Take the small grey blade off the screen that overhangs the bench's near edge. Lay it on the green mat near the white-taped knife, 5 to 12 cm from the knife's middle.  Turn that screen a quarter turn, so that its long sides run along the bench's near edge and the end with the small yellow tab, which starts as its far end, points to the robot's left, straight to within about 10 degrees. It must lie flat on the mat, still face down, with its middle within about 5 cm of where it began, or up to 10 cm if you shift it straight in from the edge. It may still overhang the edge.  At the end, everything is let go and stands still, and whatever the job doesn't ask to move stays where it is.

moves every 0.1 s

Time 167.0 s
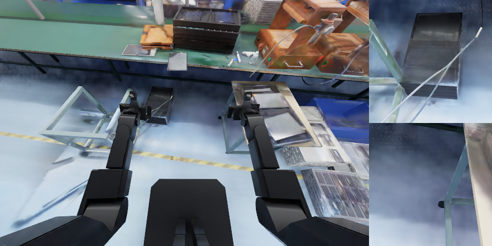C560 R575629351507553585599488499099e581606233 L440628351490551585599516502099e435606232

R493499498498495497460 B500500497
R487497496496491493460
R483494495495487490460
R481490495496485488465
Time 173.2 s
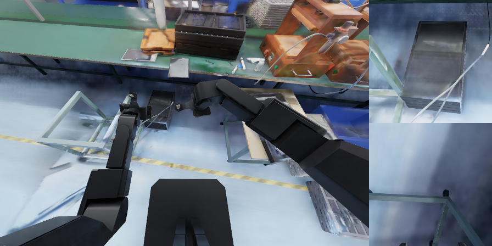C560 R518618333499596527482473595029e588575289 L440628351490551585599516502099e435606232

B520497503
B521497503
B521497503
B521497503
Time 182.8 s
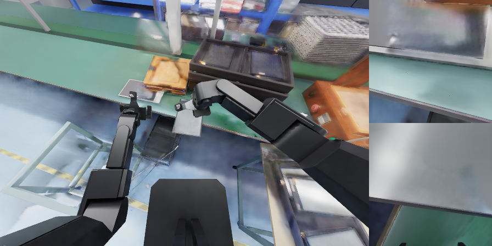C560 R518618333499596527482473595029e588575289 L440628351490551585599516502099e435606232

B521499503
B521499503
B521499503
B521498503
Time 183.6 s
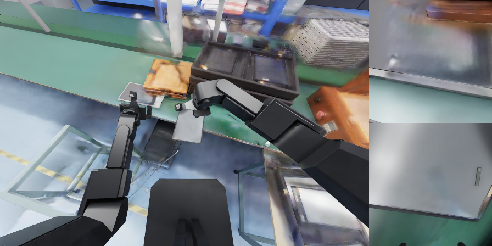C560 R518618333499596527482473595029e588575289 L440628351490551585599516502099e435606232

B521499503
B521499503
B521499503
B521499503
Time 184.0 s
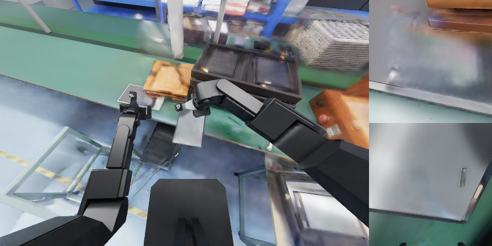C560 R518618333499596527482473595029e588575289 L440628351490551585599516502099e435606232

B520499503
B520499503
B520499503
B520499503
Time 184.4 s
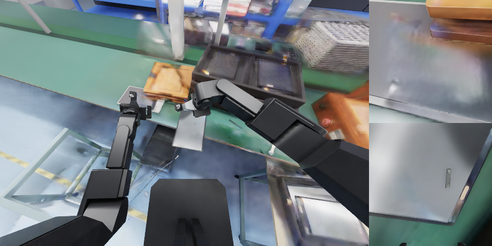C560 R518618333499596527482473595029e588575289 L440628351490551585599516502099e435606232

B516499502
B511500501
B506500501
hold
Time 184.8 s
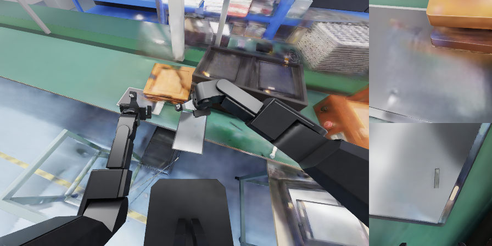C560 R518618333499596527482473595029e588575289 L440628351490551585599516502099e435606232

hold
hold
R499508507493501500500
R499517514487502500500
R499523522484504499500e480473529
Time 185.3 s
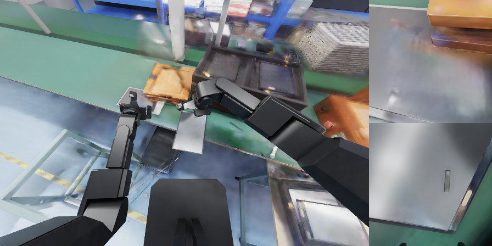C560 R518624335498599515485485598029e586573291 L440628351490551585599516502099e435606232

R494520523485503499500e474468533
R501513519491501496500
R500516510494502499500
R498517504496501500500
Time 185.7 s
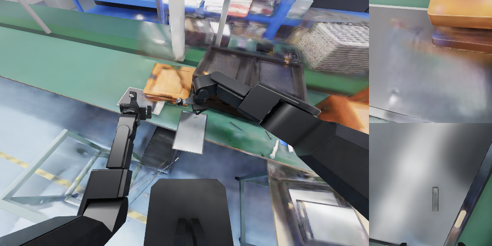C560 R518630341499600503487497599029e580566299 L440628351490551585599516502099e435606232

R498517503497501498500e487492508
R496513502e489491508
R499508504
R497504504
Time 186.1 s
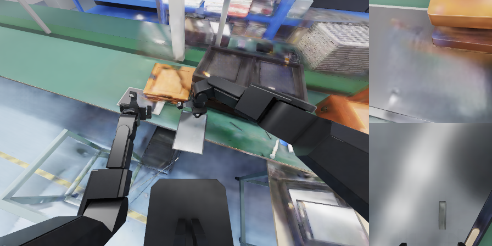C560 R518636341500600499487501599029e577565300 L440628351490551585599516502099e435606232

R496503504
R495504502
R495505501
R495505501
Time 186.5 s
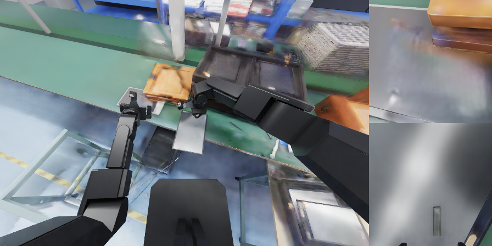C560 R518638342500600500488500599029e576565300 L440628351490551585599516502099e435606232

R496503500
R496501500
R496500500
R496499500
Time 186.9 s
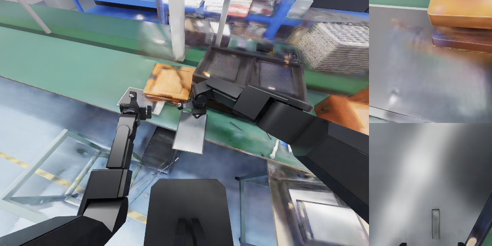C560 R518639342500600500488500599029e576565301 L440628351490551585599516502099e435606232

R496499500
R495499500
R496499500
R497499500
hold
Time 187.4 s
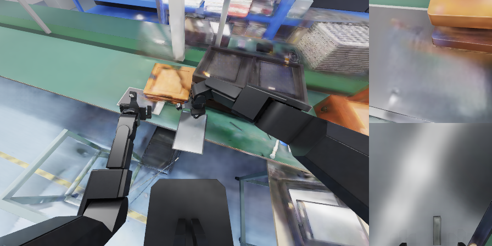C560 R517639341500600500487500599029e575565301 L440628351490551585599516502099e435606232

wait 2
R501502502
R502504504500499500500
R502505504
R501504503
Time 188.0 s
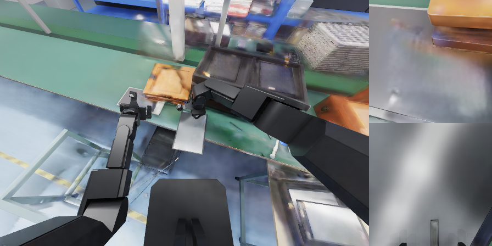C560 R518641342500600500486500599029e574565301 L440628351490551585599516502099e435606232

R499504502
R499504502
R500505501
R500504501
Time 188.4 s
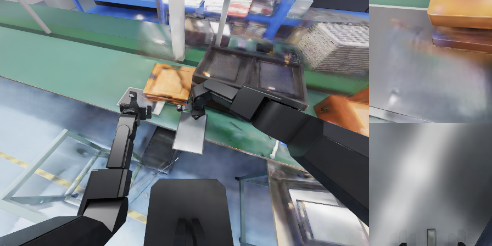C560 R517643342500600500486500599029e573565301 L440628351490551585599516502099e435606232

R501504500
R500504500
R499505500
R499506499
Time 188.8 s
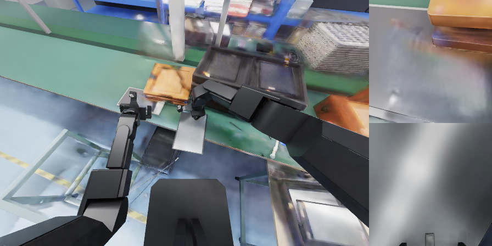C560 R518644343500600500486500599030e572565301 L440628351490551585599516502099e435606232

R500506499
R500505499
R500505499500501500476
R501505499500501500476
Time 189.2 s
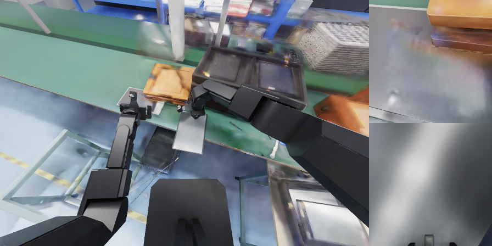C560 R517644343499600500484500599012e572565302 L440628351490551585599516502099e435606232

R501504499500501500487
R500500500 B500500500
R500500500500500500500
hold
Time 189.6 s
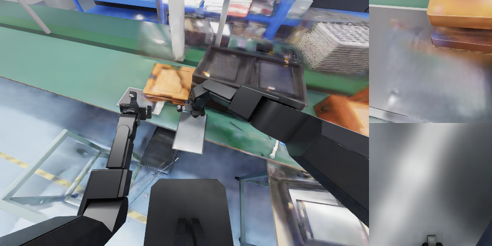C560 R517644343500600501485499599004e572565302 L440628351490551585599516502099e435606232

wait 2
R500498498
R500495497499502501500
R500490497
R498486497
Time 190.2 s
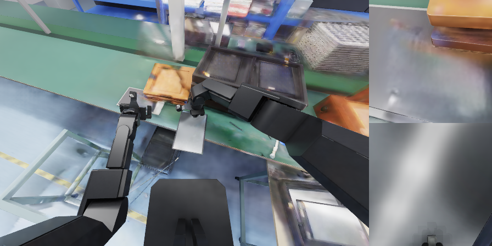C560 R516642343501600500485500599004e572565302 L440628351490551585599516502099e435606232

R501484498
R504482500
R503487501
R501494501
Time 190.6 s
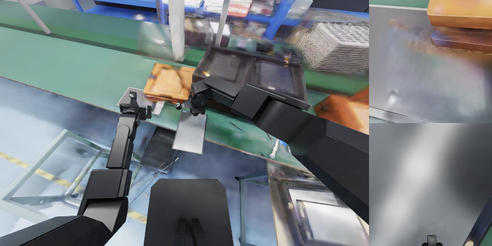C560 R517638342500600500485501599004e574564301 L440628351490551585599516502099e435606232

R502497501
R502498501
R502498501
R502497501
R502498501
R502499501
